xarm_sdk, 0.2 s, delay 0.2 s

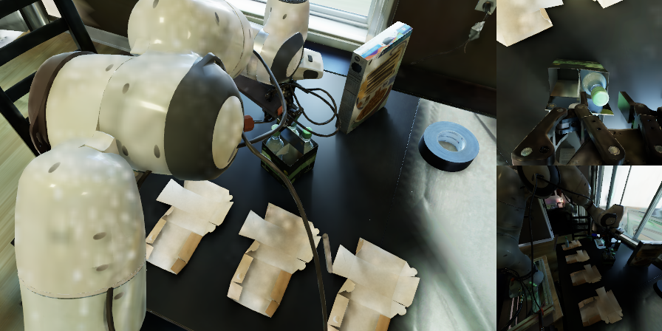R 666 -79 202, 0 2 -100, 51 86 2, 44. Camera 0 -175 955, 56 14 -81, 24 -97 0
arm.set_servo_cartesian([665.9, -79.0, 202.5, 179.1, -0.7, 149.3])
arm.set_gripper_position(427)

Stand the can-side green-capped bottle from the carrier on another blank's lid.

arm.set_servo_cartesian([670.7, -81.7, 201.4, 180.2, 0.0, 147.1])
arm.set_gripper_position(428)
